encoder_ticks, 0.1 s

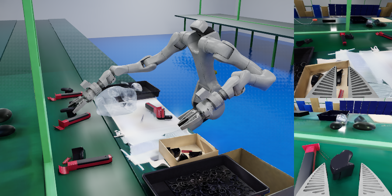R joints -37 -35 -30 -74 46 -35 -5, 796 -272 32, 82 13 -56, 16 -99 1, 100. L joints 128 18 -67 -146 -44 50 -32, 339 459 156, 81 -11 -57, -12 -99 1, 31. Camera 982 1678 803, -33 -88 -34, -94 35 0
1631,1649,1702,1211,2576,1645,1992,100,3504,2249,1283,386,1542,2621,1681,31

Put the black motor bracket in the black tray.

1638,1657,1695,1230,2569,1655,1998,102,3504,2249,1283,386,1542,2621,1681,33
